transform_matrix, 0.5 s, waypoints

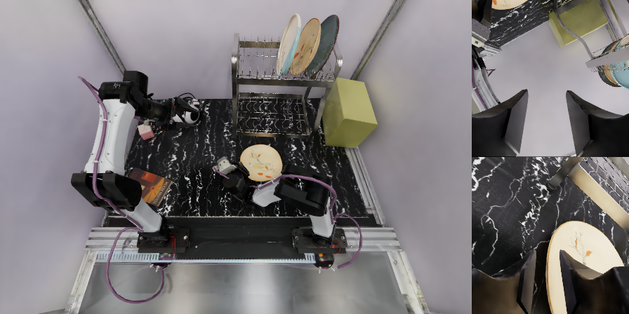R 304 15 63, 95 18 -24, 28 -79 54, 29. L 331 165 343, 26 -69 -67, 90 -9 43, 47. Camera -119 10 853, 51 1 -86, 0 -100 -1
right matrix: 0.093 0.284 0.954 0.304 0.584 -0.792 0.178 0.015 0.806 0.541 -0.240 0.063; gripper: 0.029
left matrix: 0.357 0.897 0.259 0.331 0.716 -0.085 -0.693 0.165 -0.600 0.433 -0.673 0.343; gripper: 0.047

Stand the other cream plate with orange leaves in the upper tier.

right matrix: 0.071 0.304 0.950 0.313 0.589 -0.782 0.206 0.008 0.805 0.544 -0.235 0.060; gripper: 0.030
left matrix: 0.357 0.898 0.257 0.331 0.716 -0.086 -0.693 0.164 -0.600 0.431 -0.674 0.343; gripper: 0.046
